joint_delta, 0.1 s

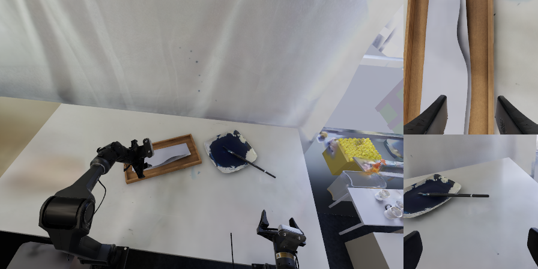R joints -12 -1 2 2 19 7, 179 -306 155, 96 -6 -28, -10 -98 -15, 100. L joints 0 90 -60 -33 43 92, 367 235 144, 41 -30 -86, -87 -40 -27, 44. Camera -81 -26 922, 63 4 -78, 10 -99 3

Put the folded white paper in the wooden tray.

L503478508507499496501
